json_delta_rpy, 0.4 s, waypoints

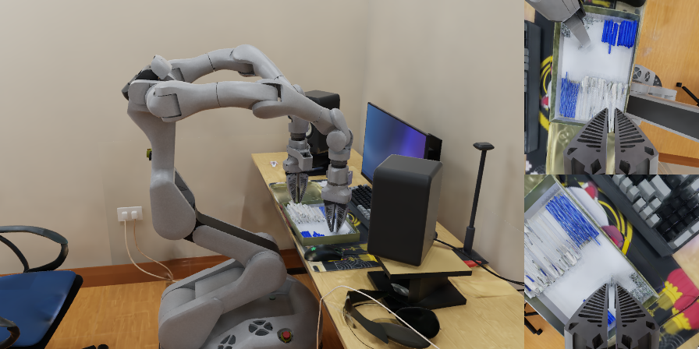R 583 -191 24, -1 0 -100, 77 -63 0, 14. L 476 -29 78, 0 0 -100, -98 -19 0, 14. Camera 90 -1757 823, 14 93 -34, 99 -14 0

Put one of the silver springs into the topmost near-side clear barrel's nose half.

{"right": {"position": {"x": 1.5, "y": 0.5, "z": -4.1}, "rotation": {"roll": 0.0, "pitch": -0.3, "yaw": 0.1}, "grip": 0.12}, "left": {"position": {"x": 0.0, "y": 0.3, "z": -0.1}}}
